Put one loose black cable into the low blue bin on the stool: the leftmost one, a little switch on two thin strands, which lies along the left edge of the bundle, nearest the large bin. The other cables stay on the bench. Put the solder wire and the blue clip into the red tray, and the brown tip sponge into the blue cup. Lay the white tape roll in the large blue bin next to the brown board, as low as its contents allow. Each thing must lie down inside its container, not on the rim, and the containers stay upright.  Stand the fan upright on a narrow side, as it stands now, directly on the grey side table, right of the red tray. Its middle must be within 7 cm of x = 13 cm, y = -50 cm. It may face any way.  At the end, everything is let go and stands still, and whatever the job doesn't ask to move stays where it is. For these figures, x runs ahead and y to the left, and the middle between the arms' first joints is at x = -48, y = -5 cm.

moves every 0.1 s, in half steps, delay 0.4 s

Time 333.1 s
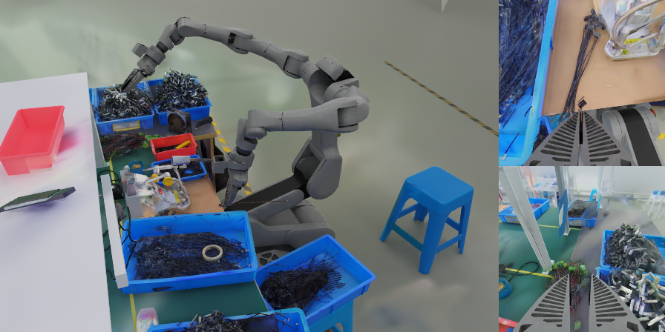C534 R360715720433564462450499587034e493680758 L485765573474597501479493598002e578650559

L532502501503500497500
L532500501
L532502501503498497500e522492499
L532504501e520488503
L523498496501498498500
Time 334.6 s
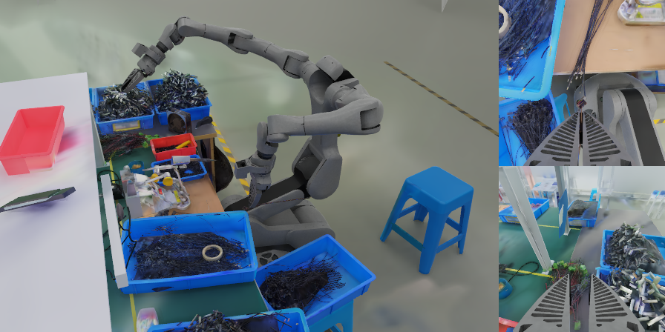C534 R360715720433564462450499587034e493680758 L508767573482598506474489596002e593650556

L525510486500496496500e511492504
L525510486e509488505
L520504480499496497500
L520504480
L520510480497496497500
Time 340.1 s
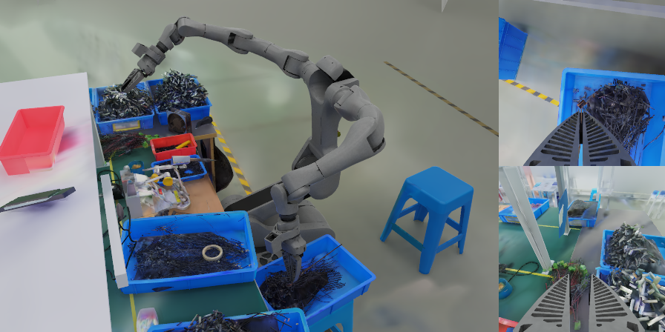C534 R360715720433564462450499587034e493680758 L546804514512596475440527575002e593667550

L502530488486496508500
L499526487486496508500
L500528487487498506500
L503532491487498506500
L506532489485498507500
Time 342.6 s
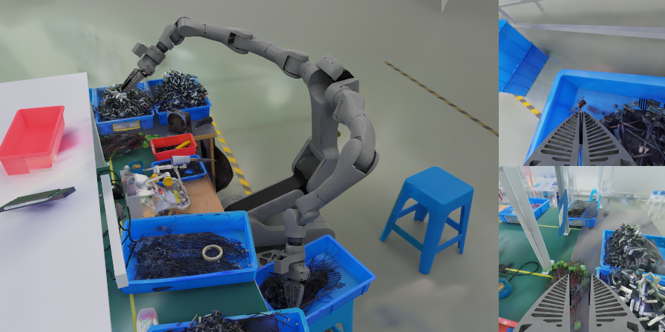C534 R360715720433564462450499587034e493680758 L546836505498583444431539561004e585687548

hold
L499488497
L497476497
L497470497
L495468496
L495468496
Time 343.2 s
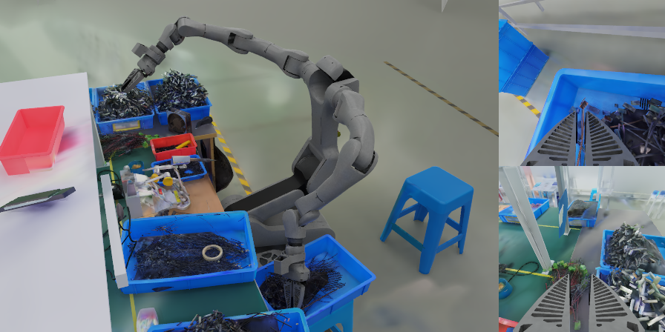C534 R360715720433564462450499587034e493680758 L546836505498583444431539560014e585687548

L497478497
L497478497
L499474497
L494468498
L494468498
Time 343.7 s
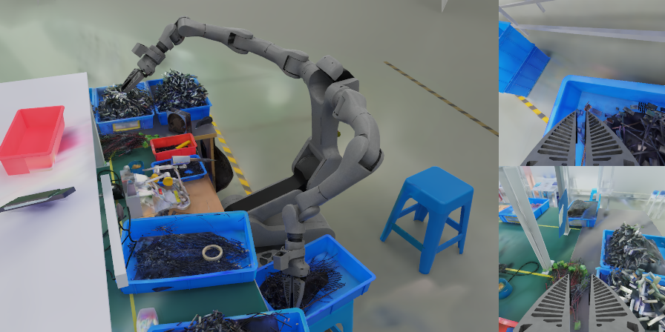C534 R360715720433564462450499587034e493680758 L545830505498583444430539560014e590684547

L495468496
L497480497
L497490497
hold
hold
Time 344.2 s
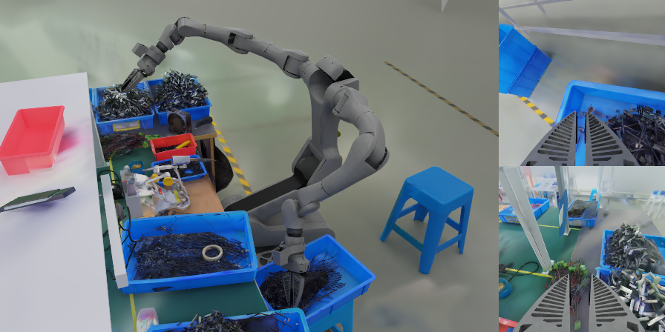C534 R360715720433564462450499587034e493680758 L545823504498583444431539560014e594682547

hold
L504500500
hold
hold
hold
hold
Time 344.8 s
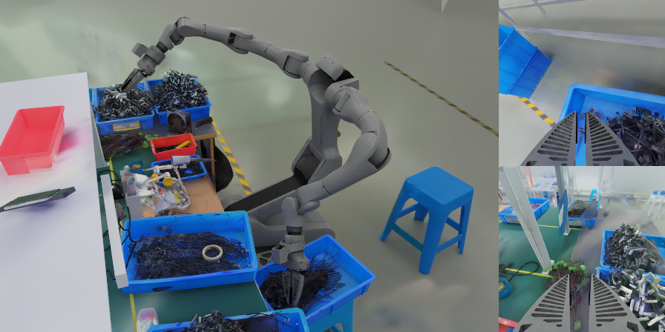C534 R360715720433564462450499587034e493680758 L544821504498583444430539560014e596681547

L497490503503500499500
L493478506504502500500
L490472505506500500500
L485468505508500501500
L486468503509500499500
L488468504506500500500
L488468504506502500500
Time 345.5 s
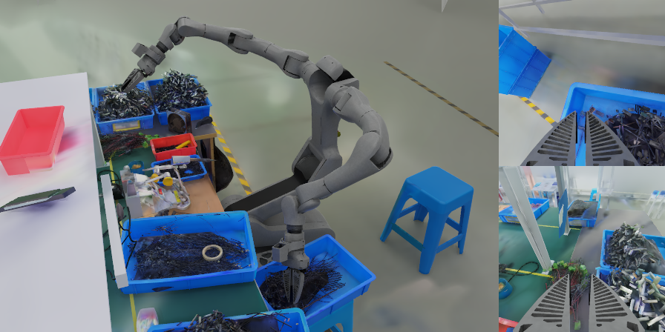C534 R360715720433564462450499587034e493680758 L544819505499584446432539562014e598680547

L489470507508502501500
L490480503
L490482505504500500540e491480501
L492480510507500498540e485472501
L486470508507502498540
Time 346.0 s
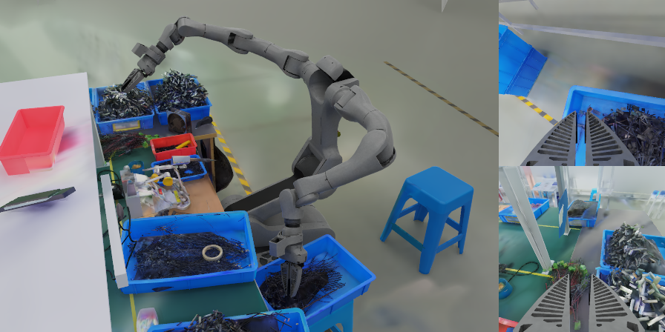C534 R360715720433564462450499587034e493680758 L542812506499587451433535565014e603677548

L484468509506502500524
L484470509506502500513
L486470510507500498500
L484470509507500498500e481466506
L486472508507502498500
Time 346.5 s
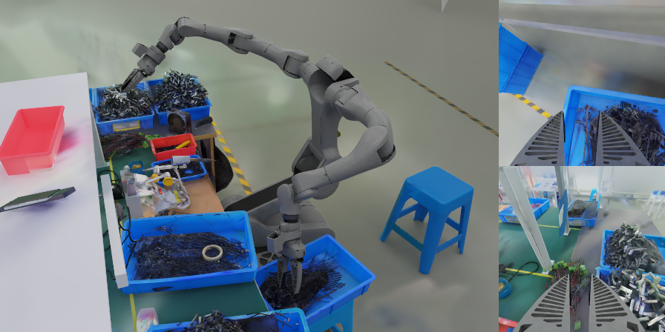C534 R360715720433564462450499587034e493680758 L540807509499590456434533568065e603673549

L492480504
L493480508504502500500
L490478516507502498500
L487474517507502498500e482468508
L488474515507502498500e482468508
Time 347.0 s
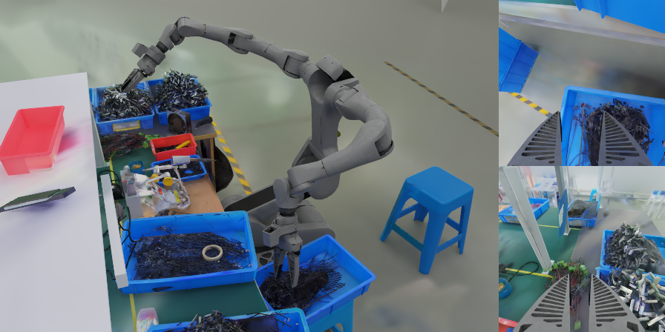C534 R360715720433564462450499587034e493680758 L538801511500592461436530571072e600668549

L489472513507502498500
L488472515506502500500
L487474517506502500500
L487474517507502498500
L490480509
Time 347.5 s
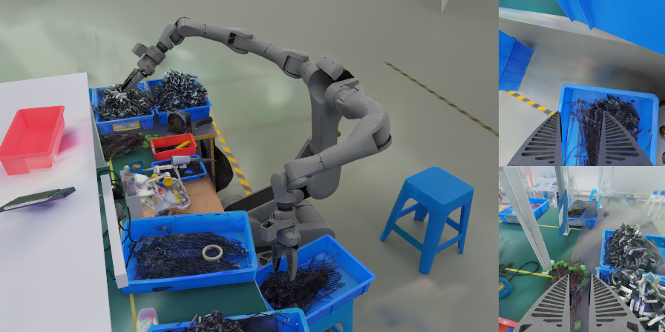C534 R360715720433564462450499587034e493680758 L536796515501594467438527573072e598663551

L496484511504502500500
L495482519504504500500
L494478521504504500500
L494476523504506500500
L494476521504506500500
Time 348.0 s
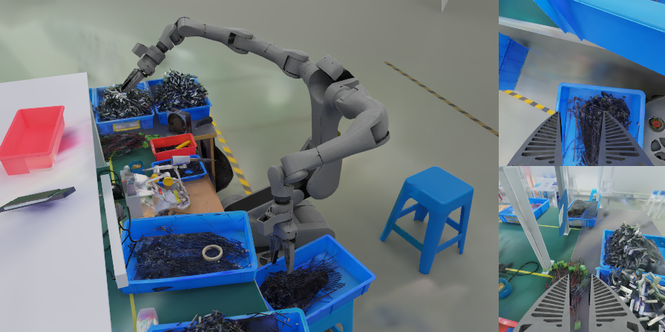C534 R360715720433564462450499587034e493680758 L534790518502596471439524576072e596659552

L496476522505506498500e492476510
L496476522505506498500e492476510
L494476521504506500500
L494484515
L494486517503502499500
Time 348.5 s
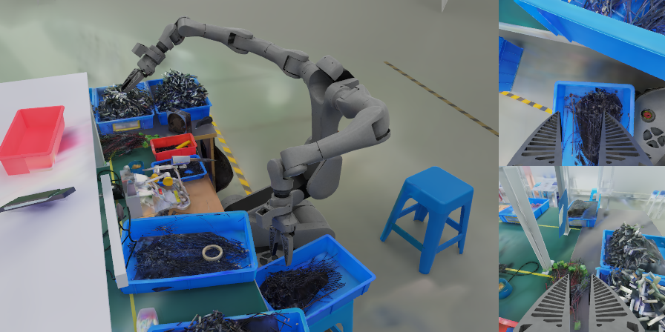C534 R360715720433564462450499587034e493680758 L534786523502597475443521579072e597656553

L494482521503504499500
L494478523504506500500
L491478524505506498500
L489478524505506498500e488478510
L491480524504506500500
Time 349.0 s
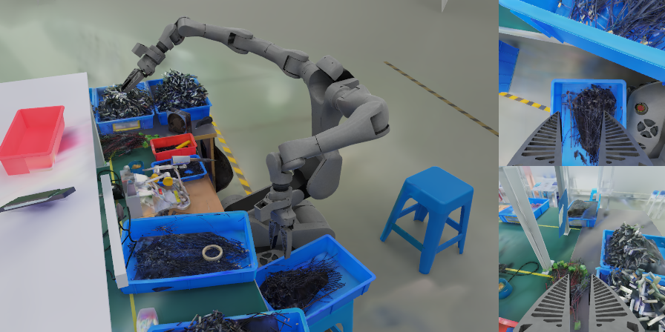C534 R360715720433564462450499587034e493680758 L533781528502597478446520582072e596653554

L493480525504506500500
L490478526504506500500
L491484518
L491486518503504499500
L491482524505506498500e482478515
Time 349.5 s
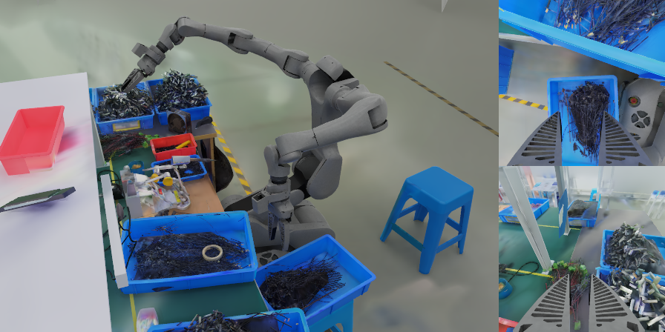C534 R360715720433564462450499587034e493680758 L532776533503598481451518585072e595649556

L490482526505506498500
L492482523503506497500
L490482526504506500500
L488482526504506500500
L488480527505506498500e480474520
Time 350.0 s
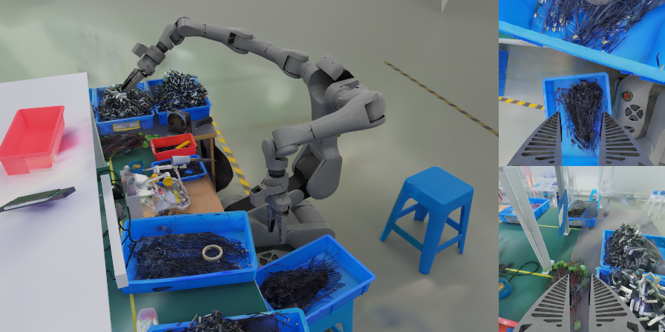C534 R360715720433564462450499587034e493680758 L530772538503599484455516588072e592645558

L488480527505506498500e475472523
L494488515
L494490515502502501500
L492486523502504501500
L488484527502506501500
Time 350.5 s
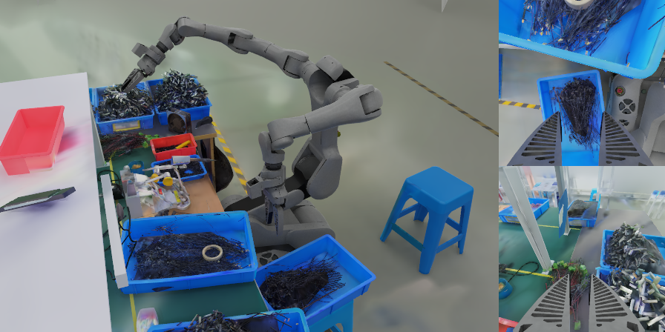C534 R360715720433564462450499587034e493680758 L528768544504599487460513591072e589641561

L485482529501508503500
L487482529501508503500
L485480529503506503500e498478518
L486482527503506503500e495478519
L487482523501506503500
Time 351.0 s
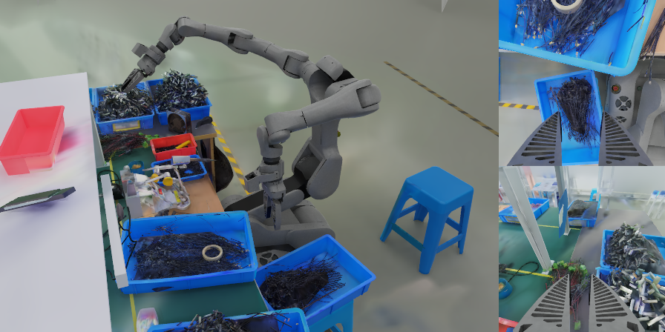C534 R360715720433564462450499587034e493680758 L526765548504599488464513592072e587638564

L493488514
L489488519501504503500
L487486525502506501500
L484486526502506501500
L487490523502506501500
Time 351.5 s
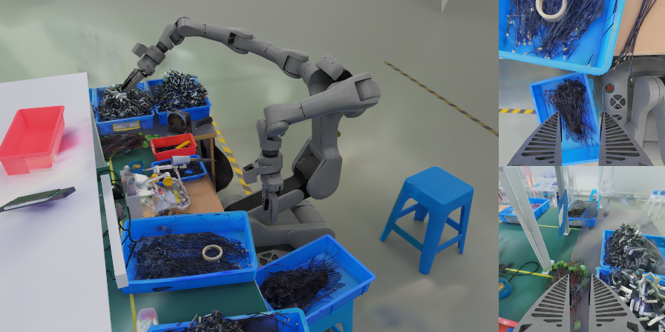C534 R360715720433564462450499587034e493680758 L524761554501599489469511594072e587635567

L490490522
L491492520502504501500
L491492518501504503500
L491492518
L490492516501504503500e495490513
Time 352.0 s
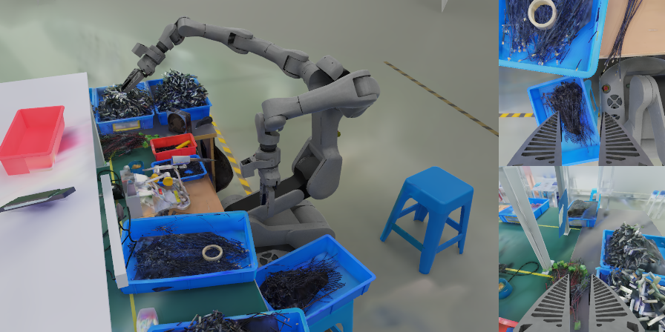C534 R360715720433564462450499587034e493680758 L521758558500599489473510596072e586633569

L488492515
L491492507
L490494509502502501500
L490494511
L491494512
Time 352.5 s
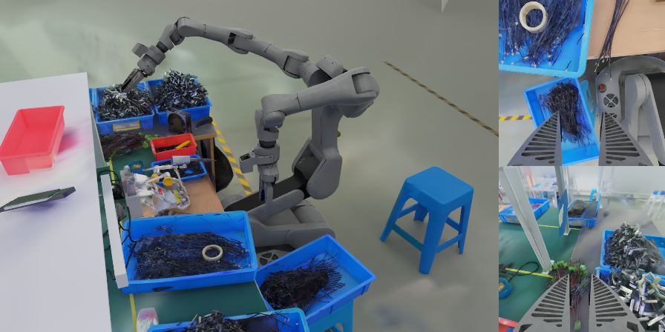C534 R360715720433564462450499587034e493680758 L520757562499600490476509597072e586631570

L491494512501502503500
L493496512
L491496512
L488496510
L487498512
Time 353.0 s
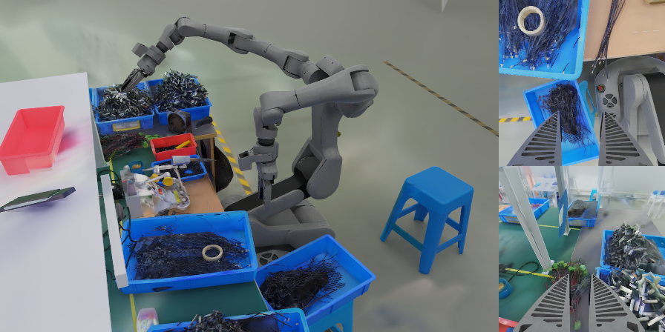C534 R360715720433564462450499587034e493680758 L519756563498600491477509597072e585630572

L489500513
L491500514
L493500508
L493500506
L494500504
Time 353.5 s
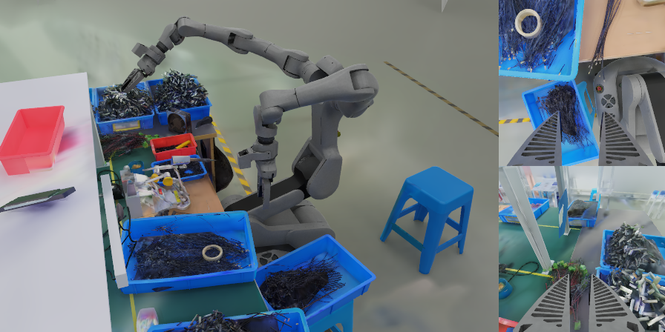C534 R360715720433564462450499587034e493680758 L518755565498600491478509597072e585630572

L494498504
L494498504
L497500503
hold
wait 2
L495498502500502500500e495498502
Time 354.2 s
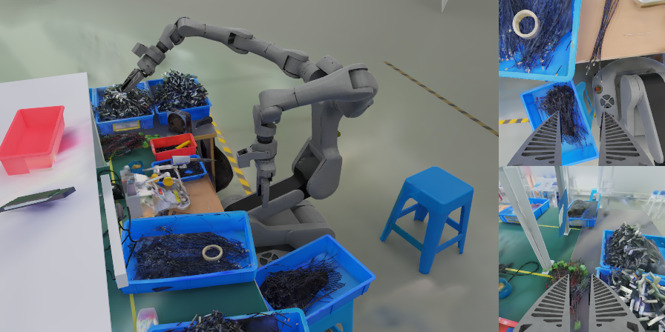C534 R360715720433564462450499587034e493680758 L517755566497600491478508597072e585629573

L478492507499508502500e491496507
L461484513500516506500e487492512
L450480520499524508500e485490518
L441472527498530510500e483486523
L437468537499534508500e480486527
L439466544500536506500e476486530
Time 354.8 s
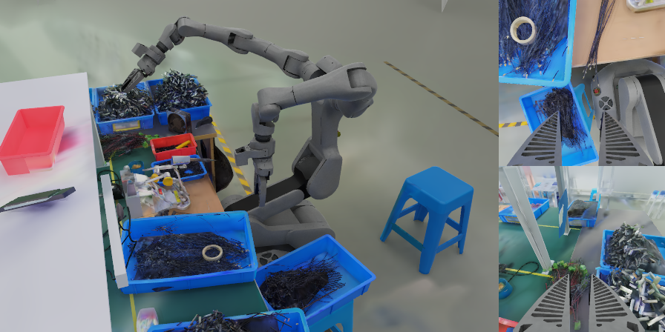C534 R360715720433564462450499587034e493680758 L513754568495600491481508598072e583629574

L447466551499538504500e474488529
L455466554497538501500e476488530
L465468553498534499500e478488530
L475470550499530497500e481490529
L482472544499528497500e482492525
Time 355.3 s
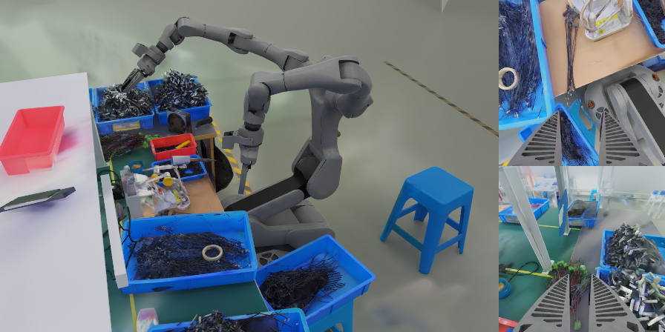C534 R360715720433564462450499587034e493680758 L497746577484599495509507599072e578626580

L489478536497522497500e485494522
L494484528497516497500e487496517
L497492514499508497500e492498510
Le497500503
L502500494
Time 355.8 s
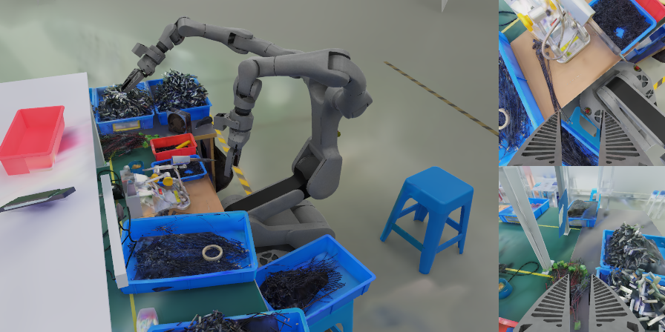C534 R360715720433564462450499587034e493680758 L488737591482598499537507593072e574624586

L502500494
L502498494
L502498494
L503500497
hold
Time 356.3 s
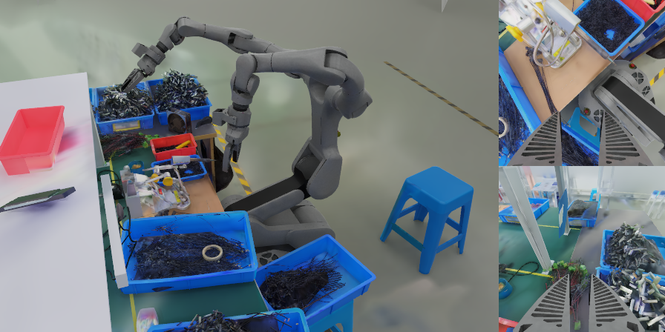C534 R360715720433564462450499587034e493680758 L487736595483599500542507591072e572623588

hold
L490508498503500510500
L481514499506498519500
L475516506511496523500
L481508506509498516500e535498481
L481510506510498519500e535502479
L473510505508496524500
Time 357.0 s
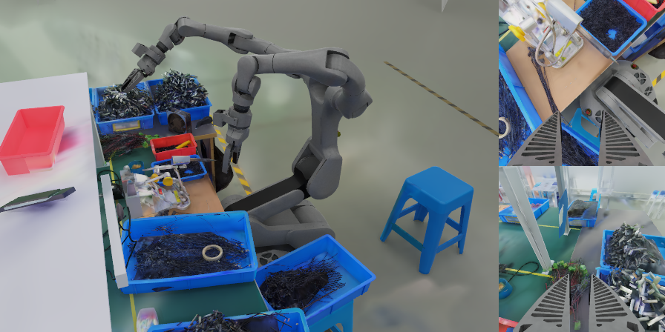C534 R360715720433564462450499587034e493680758 L486737593480598500541509591072e574623586

L470512506512496526500
L481508510511498517500
L481508506508498518500
L476512502509496522500
L473516505510496525500
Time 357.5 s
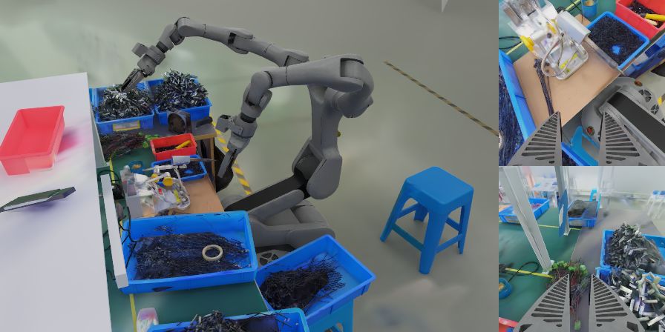C534 R360715720433564462450499587034e493680758 L481741593463593506537509592072e583626578

L481508506508496518500
L482508508508496518500
L475512504508494524500
L474514507511494528500
L475512510510492529500
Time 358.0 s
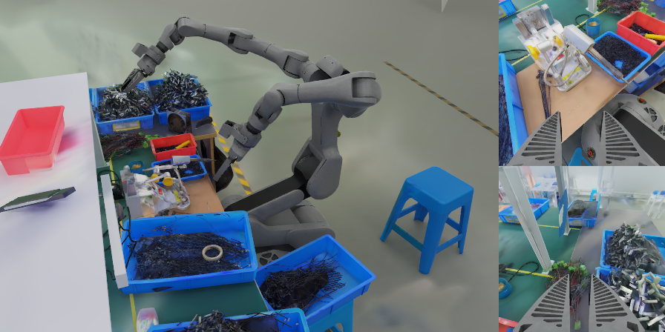C534 R360715720433564462450499587034e493680758 L476745594448585510533509594072e591634567

L475512510510490529500
L481508512510490525500e529584462
L481512510509486527500e526594465
L481518510507482533500
L488522515506480534500
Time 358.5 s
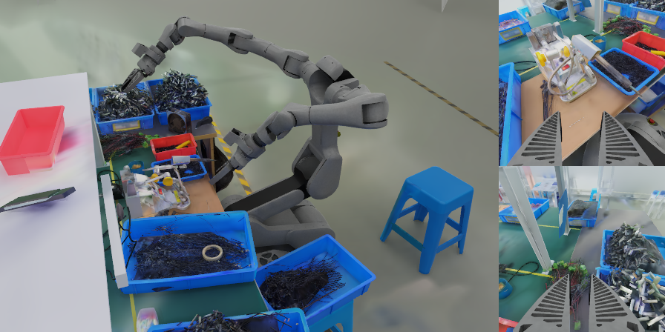C534 R360715720433564462450499587034e493680758 L471749593431572511526511596072e599648557

L492520516505478532500
L498522516505476527500
L504530518502476522500
L510536519504484512500
L513538522504494506500e447538500
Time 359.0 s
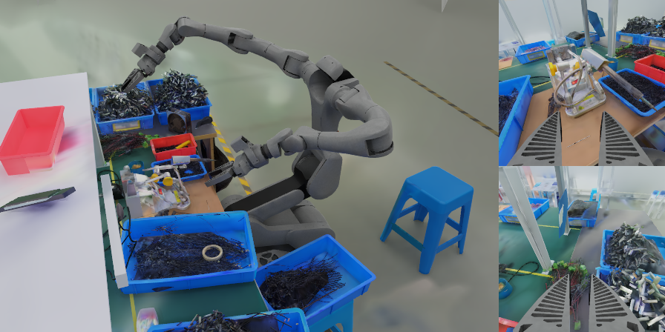C534 R360715720433564462450499587034e493680758 L465751593413549501509514599072e601668550

L505520510502496505500
L506518502501494503500
L502510501500494504500
L499506502502496505500e519556490
L510526495502494501500e536570488
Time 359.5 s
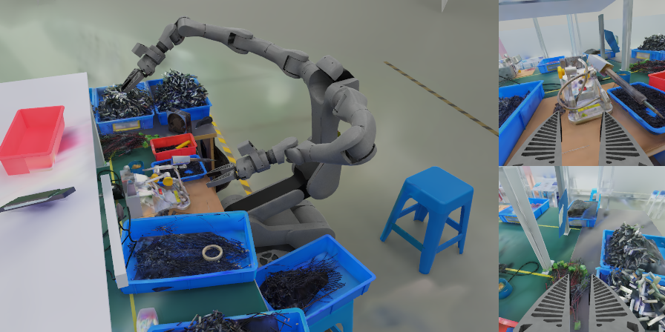C534 R360715720433564462450499587034e493680758 L465754595407533488492514599072e584676549

L514530497502494501500
L520544497501494496500
L515538499501494498500
L515532501500492500500e535572502
L518540502501492498500e540580506
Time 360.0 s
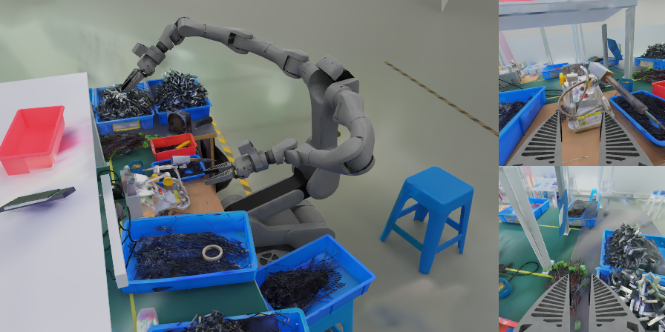C534 R360715720433564462450499587034e493680758 L462751596405526485488513598072e585686547

L523562500502488501500e548610515
L525578496504486506500e562662535
L525586490507484511500e556658540
L526592482508482512500e550644544
L526590482509486510500e542614541
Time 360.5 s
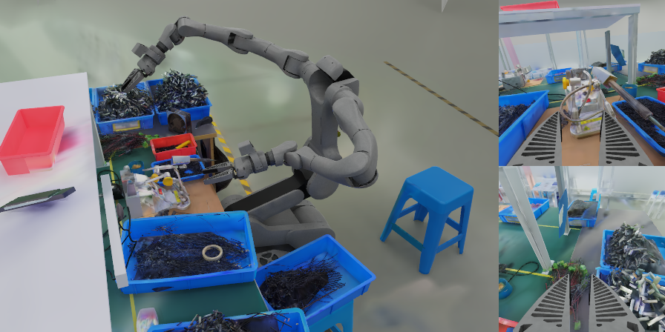C534 R360715720433564462450499587034e493680758 L461750595404520482484512598072e592701548

L523580496510494502500
L508540496507498505500
L501520492505500508500
L500520494504500506500e522532517
L500518494504500506500e525534518
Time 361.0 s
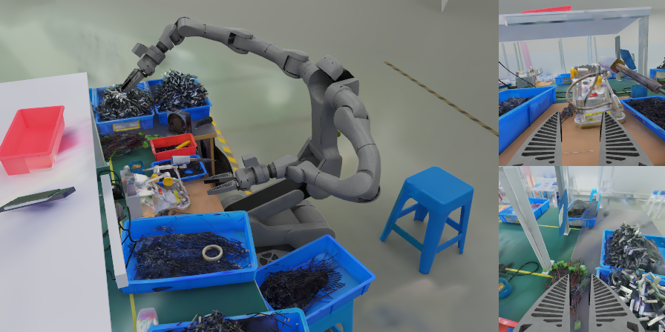C534 R360715720433564462450499587034e493680758 L463761592404511474474508596072e601726554

L507530498503500503500
L504522495503498503500
L500512496502498505500
L501510498504500506500e518524515
L501512498e523524517
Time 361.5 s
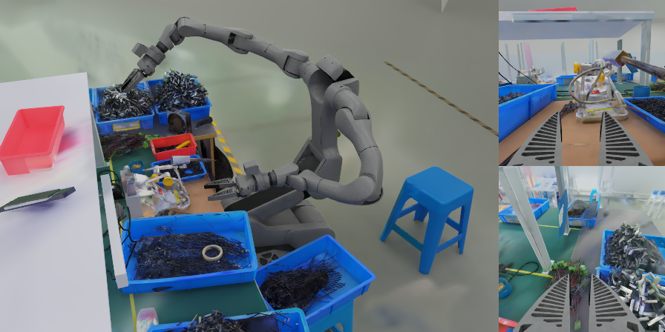C534 R360715720433564462450499587034e493680758 L463766590404506474474504596072e604733558

L505518498504500501500
L504516500503500503500
L501506498
L500508500e516518514
L499510502e519520518
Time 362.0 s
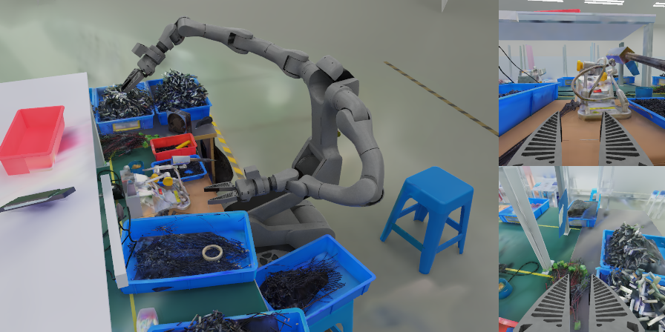C534 R360715720433564462450499587034e493680758 L463768589404503473473502596072e607737561

L503520503
L501516503
L498510499
L497510501e512516515
L497504501e512514513
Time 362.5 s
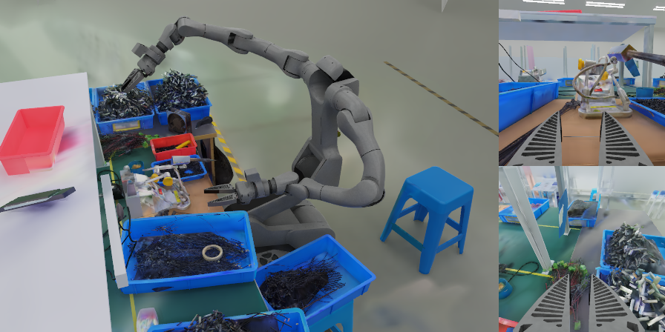C534 R360715720433564462450499587034e493680758 L463770588404501473473500596072e610741563

L503510503
L502504501
hold
hold
hold
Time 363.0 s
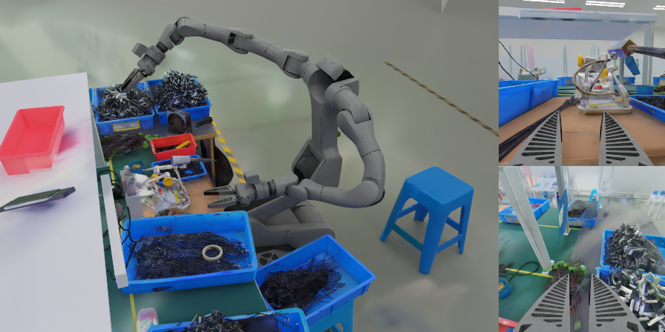C534 R360715720433564462450499587034e493680758 L463772588404501473473500596072e611743565

hold
L500504500
L500508500
L500510500
L501510503
L500510504e512516515
L500506504e513516516
L503510503
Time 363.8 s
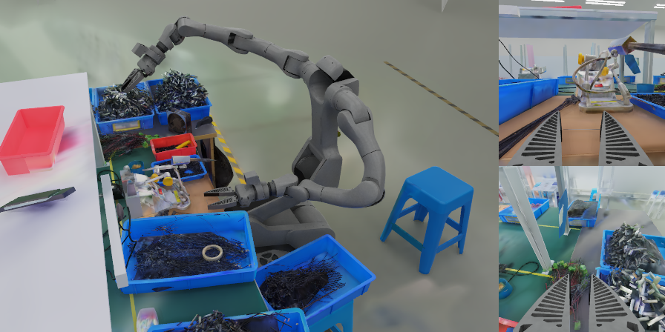C534 R360715720433564462450499587034e493680758 L463774588404502473473501596072e612744566

L501508503
L500504500
hold
L499502502
L501502503e510510512
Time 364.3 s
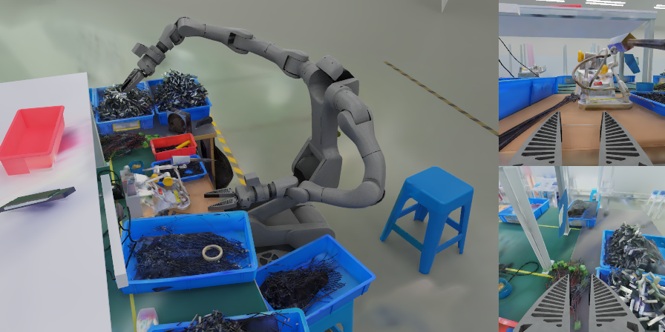C534 R360715720433564462450499587034e493680758 L463775588404502473473500596072e613746568

L501502503e512512513
L501508503
L501506503
L500504500
hold
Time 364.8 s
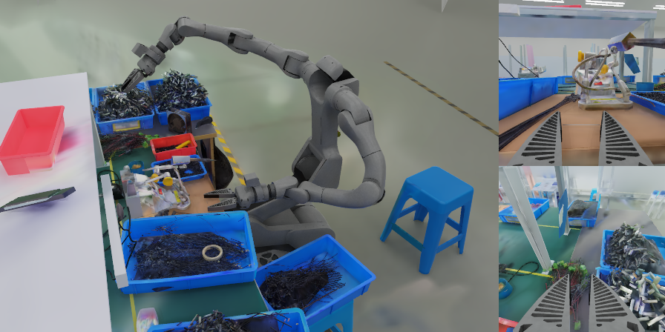C534 R360715720433564462450499587034e493680758 L462776588404501473473500596072e614747569

hold
hold
hold
hold
L500504500
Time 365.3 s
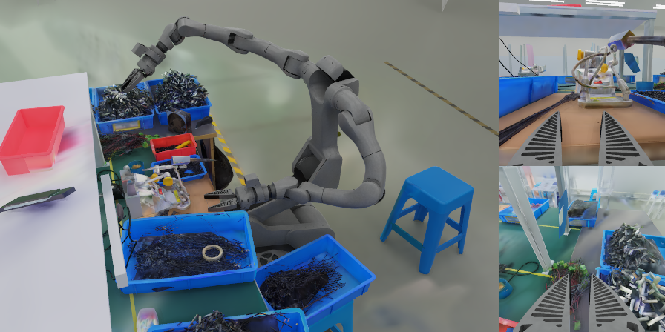C534 R360715720433564462450499587034e493680758 L463776589404501473473500596072e614748570

L500504500
L500504500
L500504500
L500504500
L500504500
L500504500
L500504500
L500504500
L500504500
L500504500
L500504500
L500504500
L500504500
L500504500500500500495
L500504500500500500495
L502504501500500500495
L503504499501500498495
L501504498501500498495
L501504498500500500495
L500504500500500500495
L499504502500500500495
L501504503501500498495
